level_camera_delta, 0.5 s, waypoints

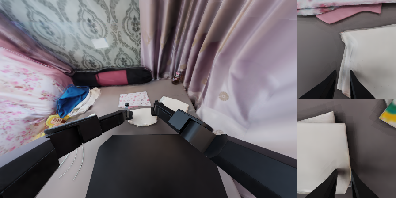R 56 726 280, -6 100 -4, 100 6 -2, 23. L -186 722 269, 4 96 27, 100 -4 -1, 23. Base. Camera 757, -1 85 53, 100 1 0

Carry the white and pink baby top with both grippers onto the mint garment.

R511468511502500500502 L500481495497500500501 B500500500
